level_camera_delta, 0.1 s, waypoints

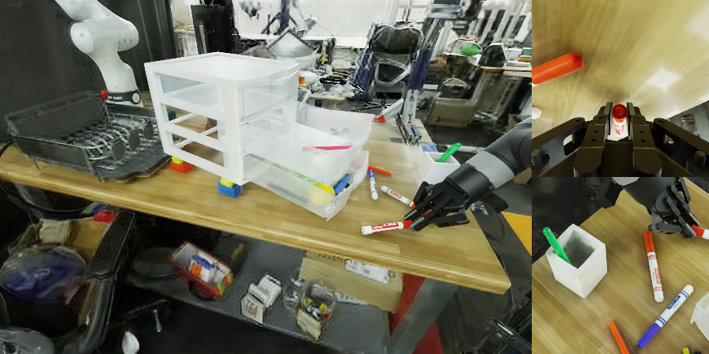R 348 409 440, -68 73 -10, 14 0 -99, 16. Camera 433, 0 55 83, 100 -1 0

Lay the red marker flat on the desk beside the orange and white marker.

R504485500500500500528
